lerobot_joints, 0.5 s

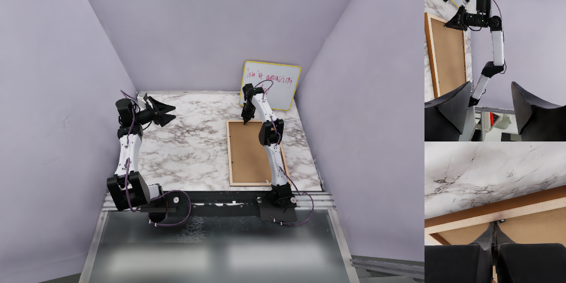R joints 13 154 152 -80 3 30, 492 -185 31, 13 -1 -99, -31 -95 -3, 0. L joints 14 71 58 -1 66 -73, 328 214 326, 61 -78 -12, 2 -13 99, 60. Camera -187 38 959, 49 -1 -87, 0 -100 1
{"right_j1.pos": 13.0, "right_j2.pos": 154.5, "right_j3.pos": 151.8, "right_j4.pos": -80.0, "right_j5.pos": 2.7, "right_j6.pos": 30.2, "right_grip.pos": 0, "left_j1.pos": 13.8, "left_j2.pos": 71.4, "left_j3.pos": 57.9, "left_j4.pos": -0.7, "left_j5.pos": 65.6, "left_j6.pos": -73.2, "left_grip.pos": 68}

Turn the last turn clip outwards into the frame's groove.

{"right_j1.pos": 12.4, "right_j2.pos": 150.0, "right_j3.pos": 144.3, "right_j4.pos": -77.3, "right_j5.pos": 5.1, "right_j6.pos": 39.4, "right_grip.pos": 0, "left_j1.pos": 13.8, "left_j2.pos": 71.4, "left_j3.pos": 57.9, "left_j4.pos": -0.7, "left_j5.pos": 65.6, "left_j6.pos": -73.2, "left_grip.pos": 69}
